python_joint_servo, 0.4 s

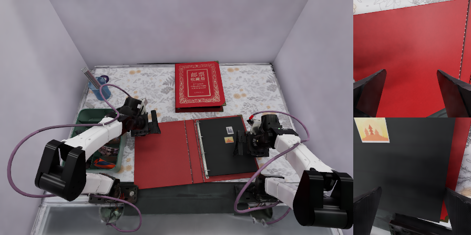R joints -4 65 29 -40 -18 -1, 168 -266 35, 25 28 -92, 2 -96 -29, 92. L joints -20 80 44 -25 11 -25, 264 159 71, 40 -34 -85, -3 -93 36, 81. Camera -128 21 852, 52 2 -86, 0 -100 -2
right.servo_j([-0.075, 1.140, 0.507, -0.700, -0.312, -0.016])
right.gripper.move(0.092)
left.servo_j([-0.350, 1.395, 0.770, -0.430, 0.192, -0.445])
left.gripper.move(0.081)

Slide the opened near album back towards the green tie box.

right.servo_j([-0.130, 1.159, 0.530, -0.722, -0.314, -0.081])
left.servo_j([-0.387, 1.350, 0.704, -0.404, 0.167, -0.515])
left.gripper.move(0.080)
